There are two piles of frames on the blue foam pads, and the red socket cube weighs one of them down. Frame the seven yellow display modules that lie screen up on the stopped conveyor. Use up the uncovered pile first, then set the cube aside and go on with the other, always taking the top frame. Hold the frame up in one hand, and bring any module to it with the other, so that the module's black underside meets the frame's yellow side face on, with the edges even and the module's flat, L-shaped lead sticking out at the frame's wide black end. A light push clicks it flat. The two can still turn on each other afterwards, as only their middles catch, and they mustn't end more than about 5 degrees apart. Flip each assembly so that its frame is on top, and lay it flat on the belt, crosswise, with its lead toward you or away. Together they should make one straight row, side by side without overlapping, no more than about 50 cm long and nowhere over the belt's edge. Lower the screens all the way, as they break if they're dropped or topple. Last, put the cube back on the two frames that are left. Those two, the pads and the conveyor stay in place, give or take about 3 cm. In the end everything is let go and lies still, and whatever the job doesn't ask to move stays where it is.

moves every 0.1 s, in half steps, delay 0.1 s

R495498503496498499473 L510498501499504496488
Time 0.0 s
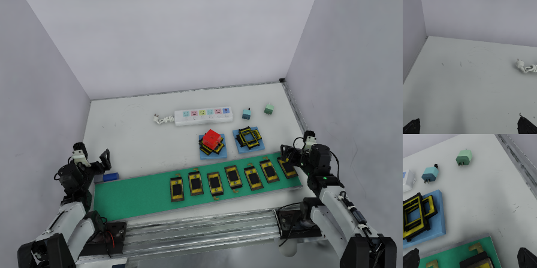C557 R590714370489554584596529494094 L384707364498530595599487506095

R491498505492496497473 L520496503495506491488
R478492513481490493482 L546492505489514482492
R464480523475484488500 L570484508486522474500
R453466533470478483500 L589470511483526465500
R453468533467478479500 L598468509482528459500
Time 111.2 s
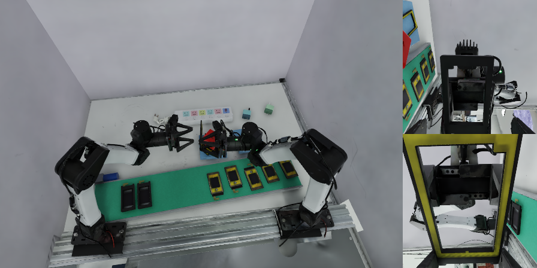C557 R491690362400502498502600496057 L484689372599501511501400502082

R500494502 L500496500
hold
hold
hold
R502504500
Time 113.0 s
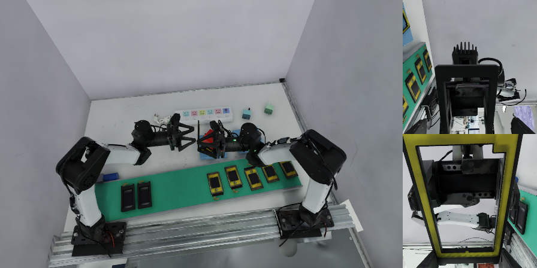C557 R489689359400500496500600498057 L486688371600499509499400499082

R489504478498494498490 L511500477502510500500
R489504478 L512500475502510500500
R492502485 L511502479502510500500
R496502489 L509500483502508500500
R497502493 L506500487502506500500
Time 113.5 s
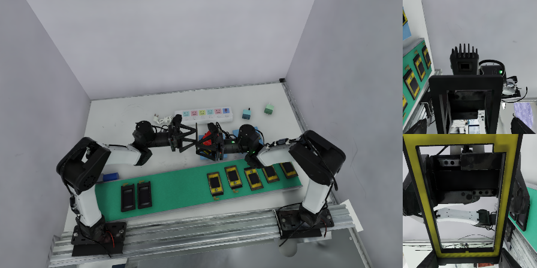C557 R488689357400500493500600498057 L487688369600499506499400499082

R497502493 L506500489
R497502493 L506500489
R497502493 L504500488
R499502496 L503498490
L503500492
L501498496
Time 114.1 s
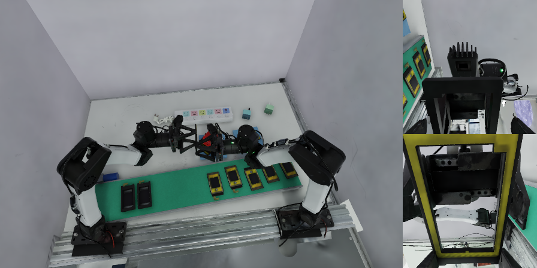C557 R487689356400501493501600497057 L488688368600499504499400498082

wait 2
R500496498
R500496498
R500496498
R500496498
R502496500
R502496500 L498500500500500500460
R502496500 L498500500500500500460
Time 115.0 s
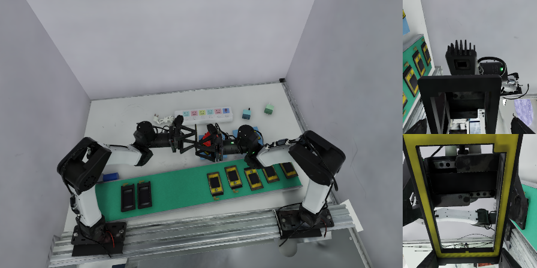C557 R487690356400501493502600497057 L488688368600499504499400498076

L498500500500500500472
L498496500500500500486
L500496500500500500486
L498498500500500500486
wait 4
R500502500500498500516
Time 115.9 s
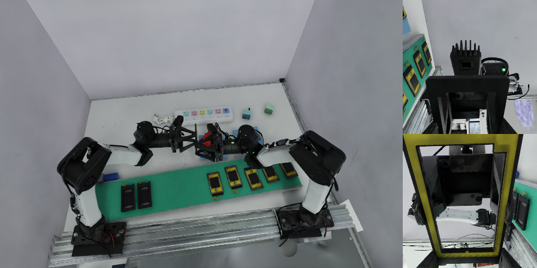C557 R487689356400501493501600498057 L488688368600500504500400499056

R500502500500498500516
R500502500500500500513
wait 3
R505500505
R511500508500498502500
R527502512500498500500
R542502514500496498500
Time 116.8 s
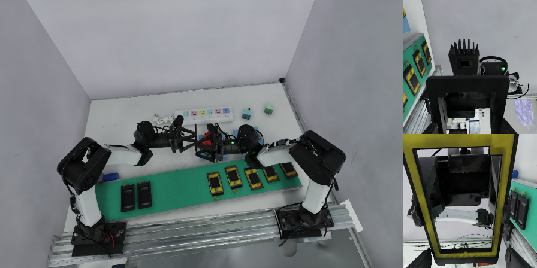C557 R488689356400501493501600498071 L488688367600499503499400498056

R553512510502496488500
R557522500503496478500
R550540487505494464507
R545560480505494454507
R543580480502494444505
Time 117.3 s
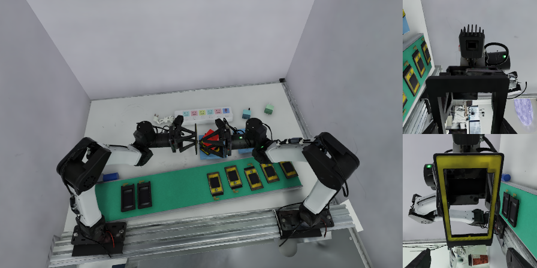C557 R496688360401508494508600501075 L488688367600499503499400498056

R541588482503494438500
R540582488505496436500
R544578490507496436500
R548578489507498436500
R551578485506498434500
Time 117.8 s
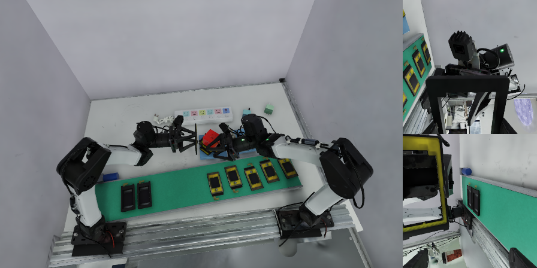C557 R502699357408539493539592505077 L488688367600499503499400498056

R551576485508498434500
R551570485508496434500
R547568481507494436500
R547568481507494436500
R549574481506496434500
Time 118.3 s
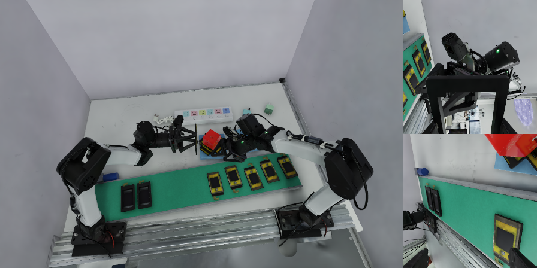C557 R510708357427568496567573510077 L488688367600499503499400498056

R551580483506496432500
R553580486504496432500
R555578486504496432500
R552572488506498434500
R550564489505498440500
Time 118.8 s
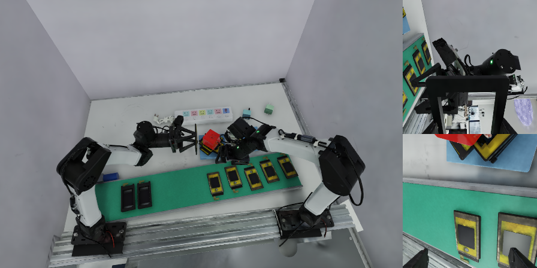C557 R518719355457590499589543514077 L488688367600499503500400498056

R544554490504498448500
R542546492503498454500
R535538493502498460500
R532534491501498464500
R528534490501498466500
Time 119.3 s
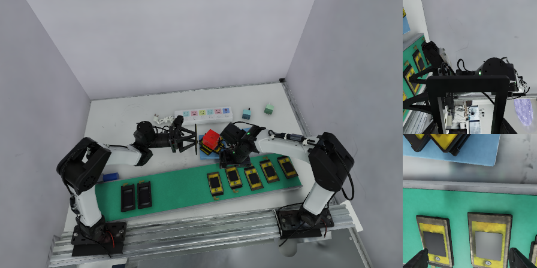C557 R523725354477597502596522516077 L488688367600499503500400498056

R526530492500500470500
R526530492500500472500
R526528492500500472500
R521524493500500476500
R517520492499500480500
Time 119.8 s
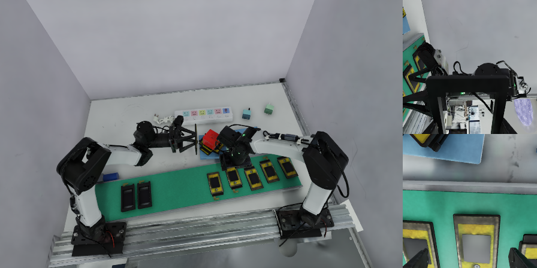C557 R525728354487599504598512518077 L488688367600499503500400498056

R515516492498502486500
R513514492498502488500
R511514492496502487500
R511514492496502487500
R511512492498500490500
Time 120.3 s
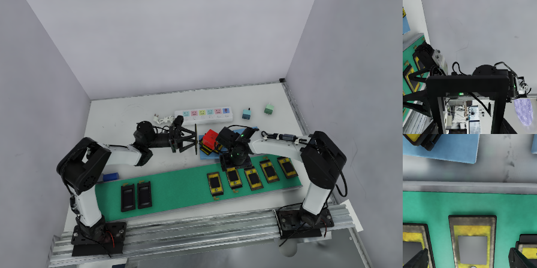C557 R526728354490599504598509518077 L488688367600499503500400498056

R509510493497500491500
R507504497
R504502499
hold
hold
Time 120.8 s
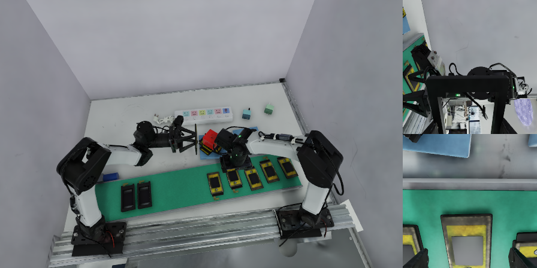C557 R527730353495600503598505517077 L488688367600499503500400498056

R496498501
hold
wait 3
R498506500
R496512499498496498500
R496522499497494495500
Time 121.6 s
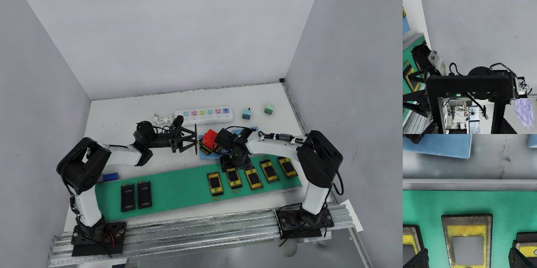C557 R527730353495600503598505517077 L488688367600499503500400498057

R494526497495492493500
R496524497497492495500
R496514499498492498500
R496512499498494498500
R496514501498494498500
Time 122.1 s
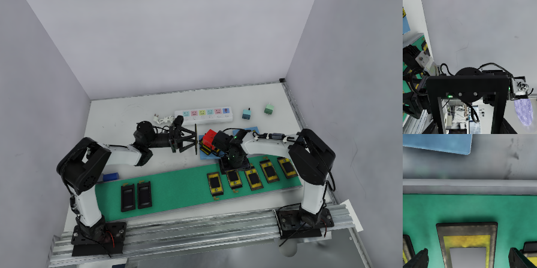C557 R527734352498600500598502519077 L488688367600499503500400498057

R496516501496494497500
R498514500498494498500
R498510500498494498500
R498506502
R498504502
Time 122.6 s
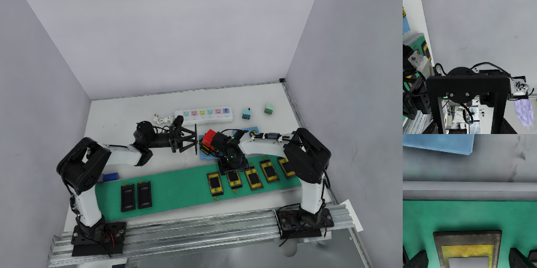C557 R526736353500600498598500519077 L488688367600499503500400498057

hold
hold
hold
hold
hold
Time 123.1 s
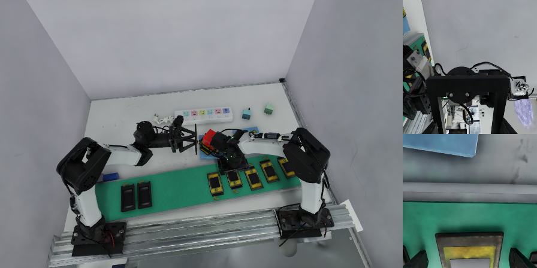C557 R526736353500600498598500520077 L488688367600499503500400498057

hold
hold
hold
hold
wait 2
R500502498500502500462
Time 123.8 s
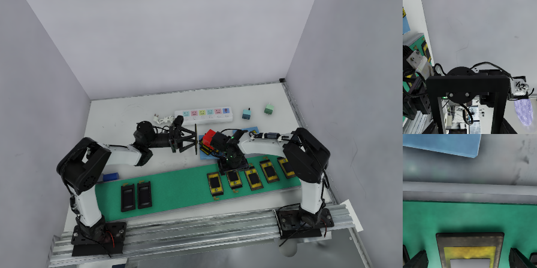C557 R526736353500600498598500521077 L488688367600499503500400498057

R502502498500502500463
R504502499500502500475
R504502499500502500486
R504502499500502500486
R504502499500502500486
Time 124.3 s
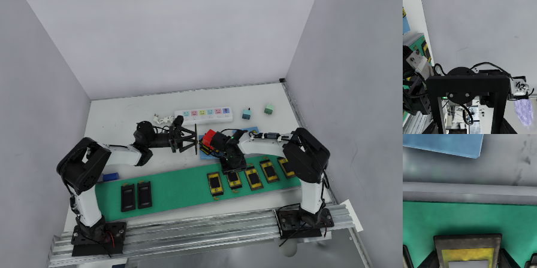C557 R526736353500600499598500522055 L488688367600499503500400498057

R504502499
R504502499
R504498499
R504492499
R502480498503502505490
R502468498503502507490
R502454498505502507490
R502442498505502507490
R500430502504502511490
R497424504504502513490
R486422510502504527490
R477420519500506538490
R470420524497506550490
